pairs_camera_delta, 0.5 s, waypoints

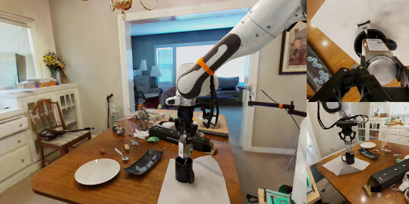R 147 178 790, 3 98 20, 49 16 -86, 44. Camera 535, -2 -98 -20

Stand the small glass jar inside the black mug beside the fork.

position x=-2 y=+15 z=+2 rotation rx=+0.0 ry=+0.4 rz=+0.0 grip=-41
